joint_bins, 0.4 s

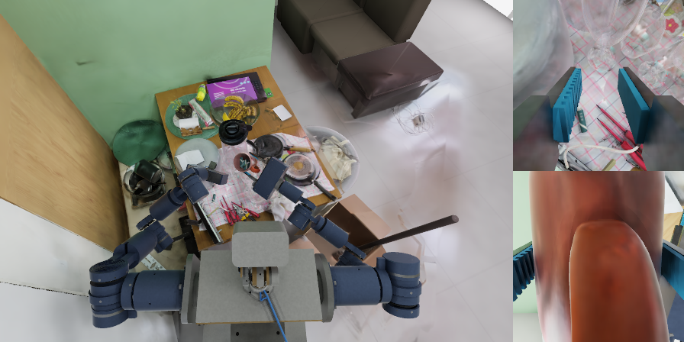R joints 121 -96 37 88 1 -23 -19, 505 26 319, 64 77 -1, -60 49 -64, 74. L joints -124 -93 143 -108 -10 101 -40, 516 165 206, 48 -24 -84, -36 -93 6, 26. Camera -85 18 1288, 49 -3 -87, -2 -100 2

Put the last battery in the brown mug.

128 128 128 128 128 128 128 91 178 153 149 134 164 95 110 73
